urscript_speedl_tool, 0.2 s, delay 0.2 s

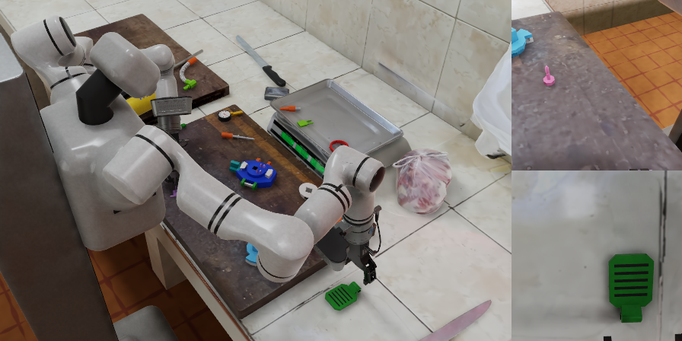R 218 928 687, 14 98 11, -56 -1 83, 59. L -203 956 964, 11 70 -70, -99 0 -16, 5. Camera 1010, 0 68 73, 100 0 0

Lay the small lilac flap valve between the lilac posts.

speedl(in_tool([0.000, 0.000, 0.000, 0.00, 0.00, 0.00]), a=5) # right
rq_move(10) # right
speedl(in_tool([0.010, -0.108, -0.056, 0.41, -0.19, -0.46]), a=5) # left
rq_move(255) # left
